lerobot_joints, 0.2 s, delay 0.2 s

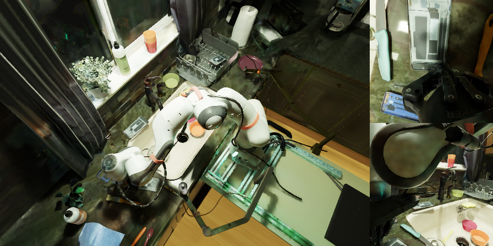R joints 39 43 23 -89 -20 127 41, 599 -368 20, -1 1 -100, 89 46 0, 4. Camera 652 64 1182, -41 -32 -85, -62 79 0
{"j1.pos": 39.3, "j2.pos": 42.9, "j3.pos": 23.4, "j4.pos": -88.6, "j5.pos": -20.3, "j6.pos": 127.4, "j7.pos": 41.2, "grip.pos": 4}

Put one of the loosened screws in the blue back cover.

{"j1.pos": 39.1, "j2.pos": 41.9, "j3.pos": 23.7, "j4.pos": -88.5, "j5.pos": -19.9, "j6.pos": 126.4, "j7.pos": 41.5, "grip.pos": 0}
